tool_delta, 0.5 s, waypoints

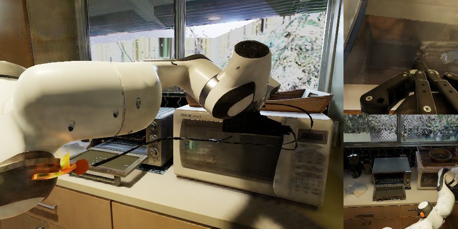R 245 180 661, 24 70 67, -94 0 34, 1. Camera 426, 0 18 98, 100 1 0

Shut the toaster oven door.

R540529479492504492501
